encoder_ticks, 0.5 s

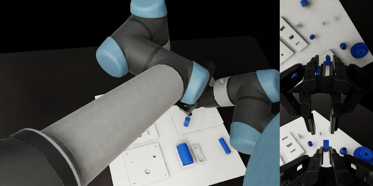R joints -200 -68 122 -152 -44 -80, 585 -129 88, 33 65 -68, 89 -45 -1, 12. L joints -217 -59 85 -118 -100 -102, 601 -84 123, -7 -16 -98, 91 -42 0, 31. Camera 153 -10 755, 57 -1 -82, -2 -100 0
-227,1279,3438,324,1551,1140,12,-421,1377,3015,703,913,888,31

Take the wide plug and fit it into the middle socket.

-224,1271,3434,350,1553,1119,0,-421,1377,3015,704,913,888,31
